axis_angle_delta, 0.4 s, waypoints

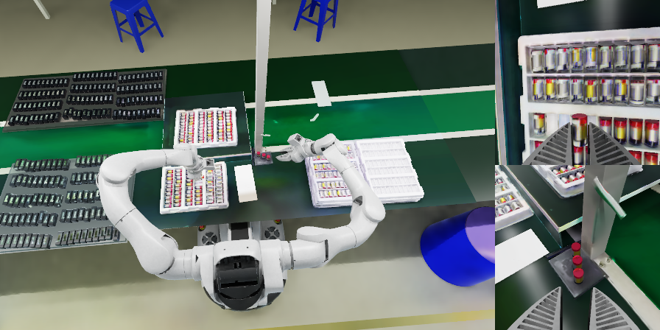R 590 -243 114, 37 54 -76, 82 -57 0, 32. L 515 182 87, 20 0 -98, -98 -1 -20, 17. Camera -183 -22 1393, 49 -3 -87, -8 -100 -1

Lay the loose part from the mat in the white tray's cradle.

right position: 0.0 0.0 0.0; gripper: 3.3
left position: 3.2 1.2 -1.7; rotation: 0.00 -1.00 0.09 1.2; gripper: 1.3
